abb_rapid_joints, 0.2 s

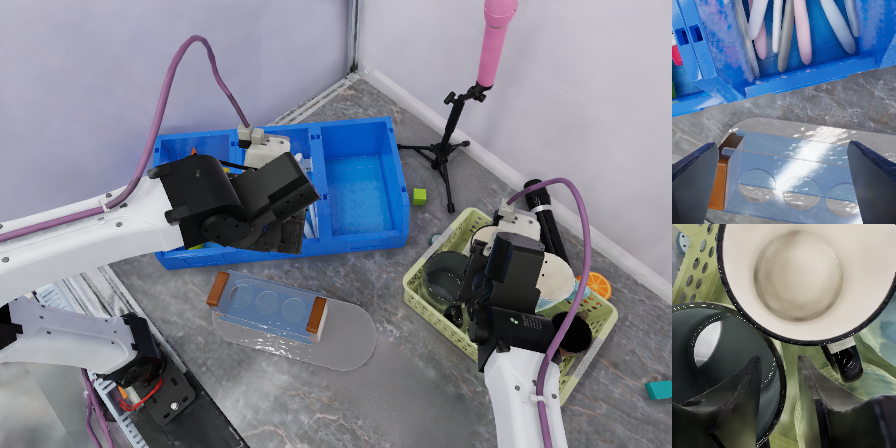R joints 33 131 108 -23 5 4, 493 14 81, 62 33 -72, 47 -88 0, 24. L joints -15 77 67 -62 -30 -49, 271 294 162, 39 41 -83, 64 -76 -8, 81. Camera 145 -3 767, 32 33 -89, 73 -69 0
T_ROB_R: MoveAbsJ [33.5,130.7,108.1,-23.2,4.9,3.6], vmax, fine, tool0;
T_ROB_R: g_MoveTo 24.1;
T_ROB_L: MoveAbsJ [-15.3,77.4,66.8,-61.9,-29.6,-49.2], vmax, fine, tool0;
T_ROB_L: g_MoveTo 80.5;

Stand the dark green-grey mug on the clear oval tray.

T_ROB_R: g_MoveTo 25.7;
T_ROB_L: MoveAbsJ [-14.5,81.2,68.5,-54.0,-37.1,-52.4], vmax, fine, tool0;
T_ROB_L: g_MoveTo 81.7;
